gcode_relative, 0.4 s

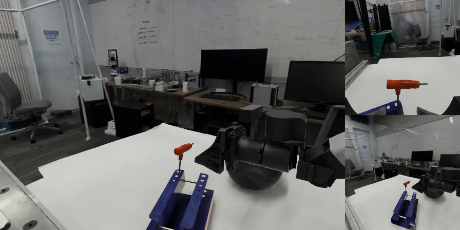R 555 139 138, 98 20 -5, 20 -97 -13, 52. Camera 250 520 416, 71 -63 -32, -67 -74 -2

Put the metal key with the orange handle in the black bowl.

G91 G1 X0.0 Y0.6 Z-1.1 A0.0 B0.4 C0.3 S51.8
